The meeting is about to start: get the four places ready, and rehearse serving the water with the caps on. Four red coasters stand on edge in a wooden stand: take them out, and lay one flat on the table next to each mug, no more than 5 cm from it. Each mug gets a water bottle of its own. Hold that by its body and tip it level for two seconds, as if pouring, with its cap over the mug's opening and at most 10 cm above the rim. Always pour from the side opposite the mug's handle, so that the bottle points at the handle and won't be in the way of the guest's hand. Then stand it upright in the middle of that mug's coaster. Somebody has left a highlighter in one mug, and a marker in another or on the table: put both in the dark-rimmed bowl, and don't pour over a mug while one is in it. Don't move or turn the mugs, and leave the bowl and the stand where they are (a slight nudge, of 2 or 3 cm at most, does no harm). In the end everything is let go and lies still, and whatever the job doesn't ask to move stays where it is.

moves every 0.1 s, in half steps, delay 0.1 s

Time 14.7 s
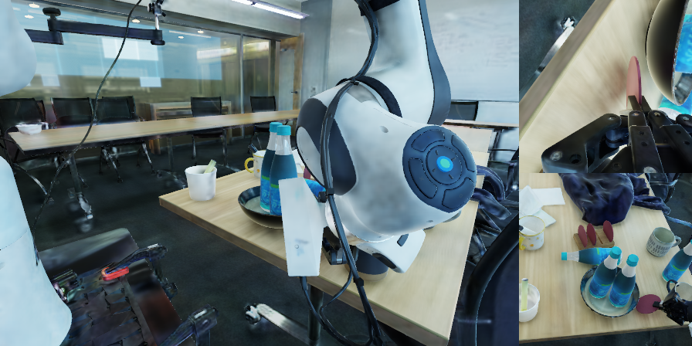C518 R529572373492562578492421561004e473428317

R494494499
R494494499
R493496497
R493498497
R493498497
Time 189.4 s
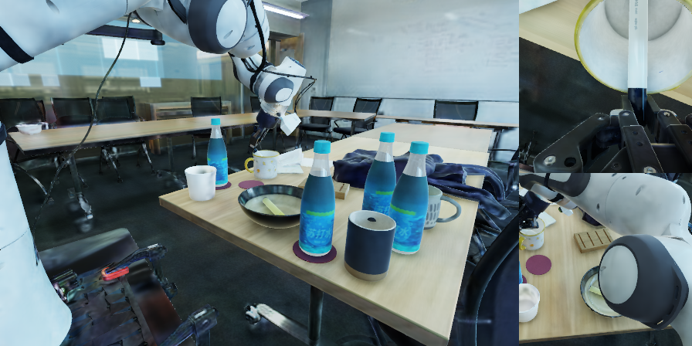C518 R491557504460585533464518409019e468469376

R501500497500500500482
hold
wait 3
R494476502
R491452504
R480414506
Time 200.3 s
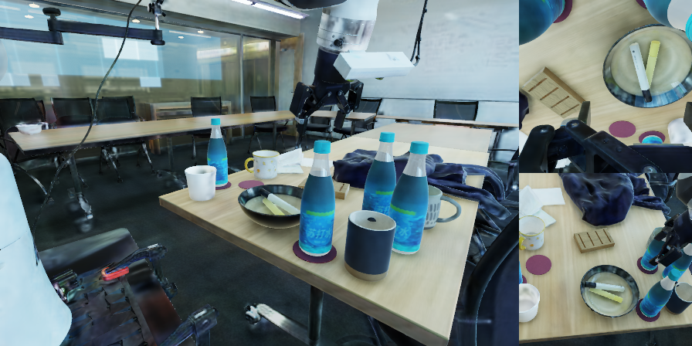C518 R532525397491593534408506461091e441412324

R555474470524518508500
R565472461529522507500
R573478448531524506500
R576486441531524506500
R574492442531524506500
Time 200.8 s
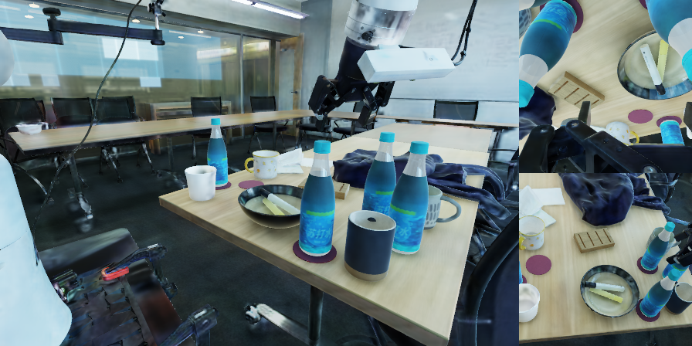C518 R540522387493588547403506474091e442412321

R576506444531524506500
R576520444531524506500
R578530445529522504500
R580542446529522504500
R582550450528524503500
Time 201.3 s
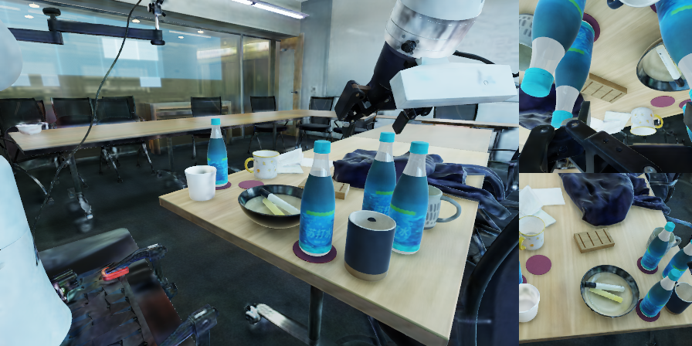C518 R550523374498578562400504491091e446413318

R583556451528524503500
R568544468522516500500
R570550472522516500500
R574556474523518499500
R579564473526522499500
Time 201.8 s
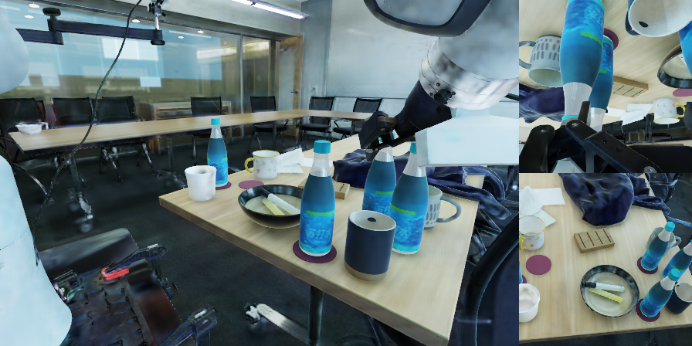C518 R559532364506568573400502506091e457417316

R568556476521518498500
R566560484519516499500
R562556495516514499500
R560552500515512497500
R557550502512510497500
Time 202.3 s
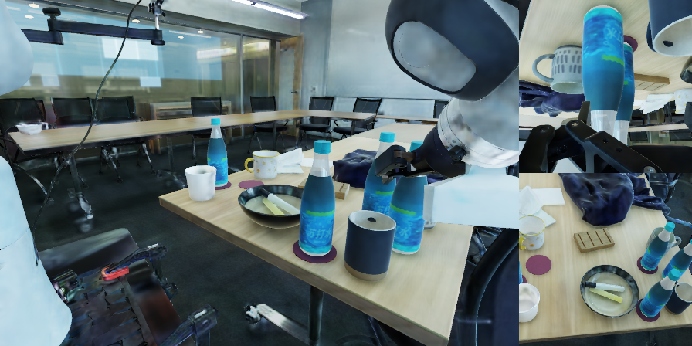C518 R565540361512560579401499516091e466422315

R552540501512508497500
R543532507509506496500
R538526510507506496500
R534524515504504495500
R531522518502504496500
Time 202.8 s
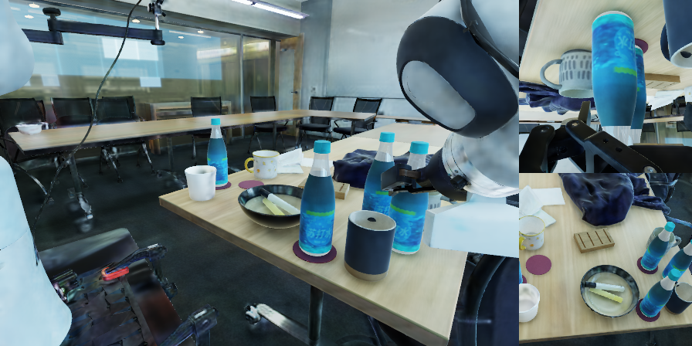C518 R568545362514557581402497519091e471426315

R531524518
R533526516
R532524512499504496500
R532524508498504494500
R531522503498504494500
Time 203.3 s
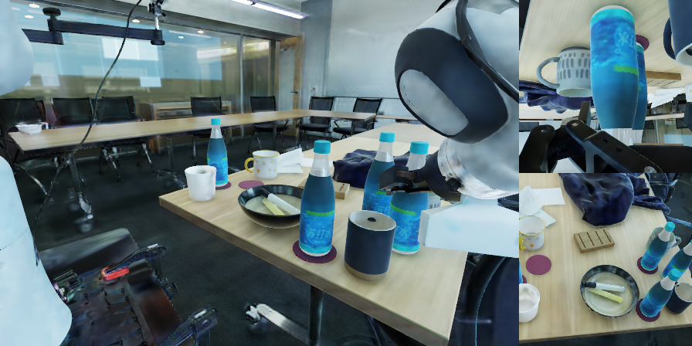C518 R569546365514555582402497518091e473427316

R530520501498504494500
R529520500497504495500
R529518500497504495500
R524518500
R517516500
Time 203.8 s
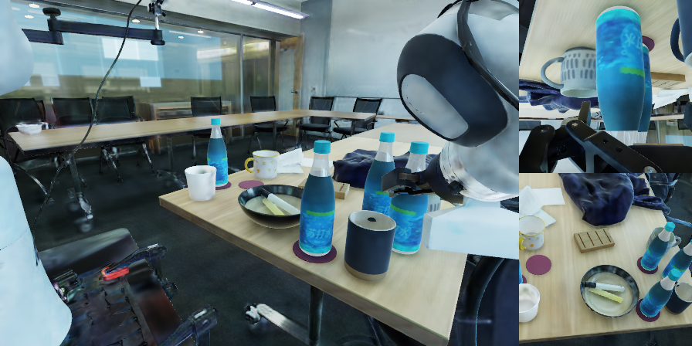C518 R571548365516556582402499520091e474428316

R510510500
R503504498
R499498496
R499494496
R498494497
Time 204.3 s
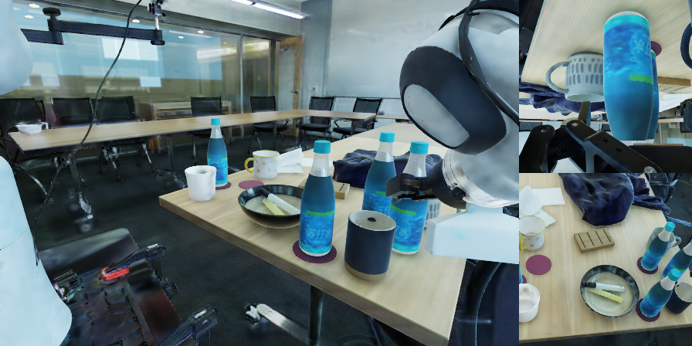C518 R573549365516556581402500520091e476430317

R496494501
R494496502
R494496502
R496496501
R494496499
R494496499
R494496499
R494496499
R494498499
R494498499
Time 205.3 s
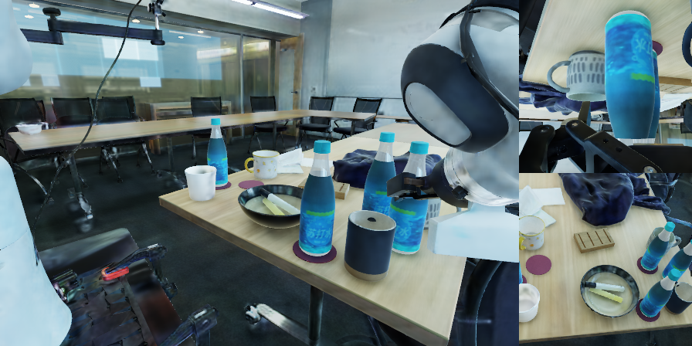C518 R573549365516556581402500520091e475430317

R494500499
R494500499
hold
hold
hold
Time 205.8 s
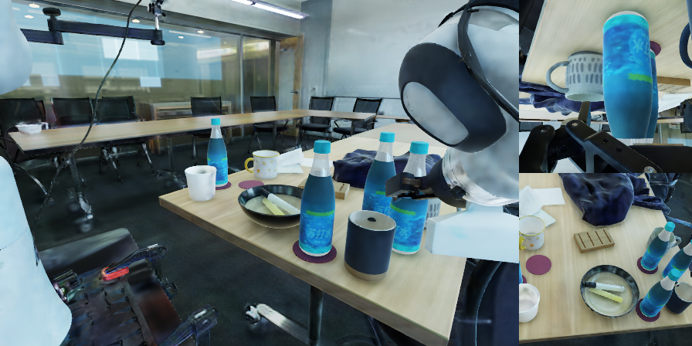C518 R573549365516556581402500520091e475429317

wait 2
R504510517
R508520533
R513532547
R516542556
R520542544
R527544540
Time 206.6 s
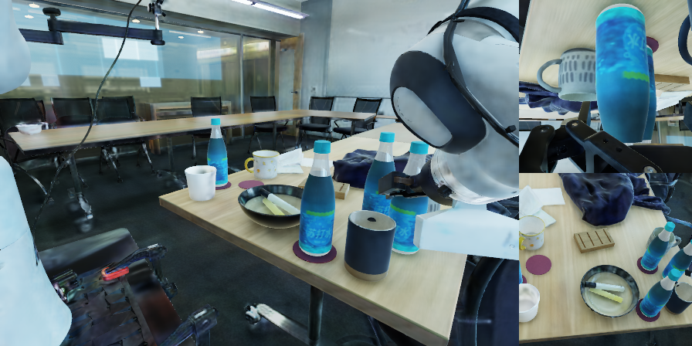C518 R571550370515556582402498519091e476430319

R532540536
R534540535
R532534529
R531532525
R530530523
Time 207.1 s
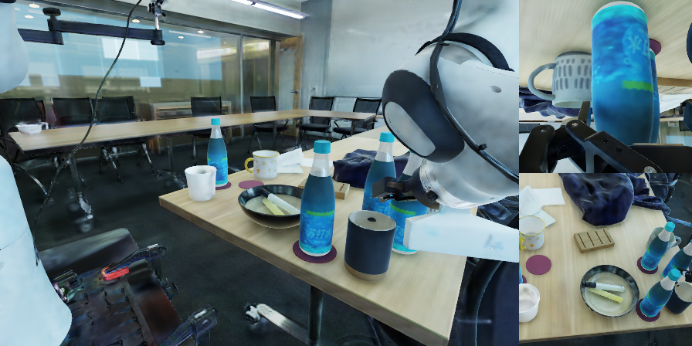C518 R572555376515556582402497519091e478433321

R530530523
R528530524
R528530524
R528530524
R526528521
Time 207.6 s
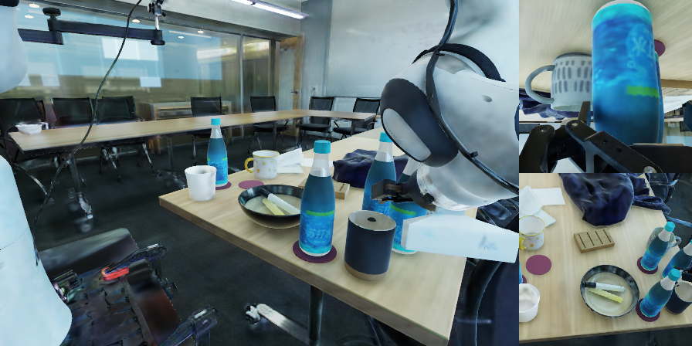C518 R573556379515556582402498519091e480434322

R526524516
R525522512
R526520509
R524518508
R523518509
